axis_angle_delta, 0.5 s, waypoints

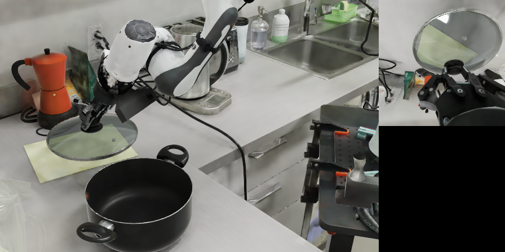R 794 100 132, 51 -16 -84, 31 95 0, 47. Camera 276 1111 751, 21 -84 -50, -97 -24 0

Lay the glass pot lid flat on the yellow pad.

position: 4.8 -3.4 -3.7; rotation: -0.63 -0.19 -0.75 0.7; gripper: 0.6
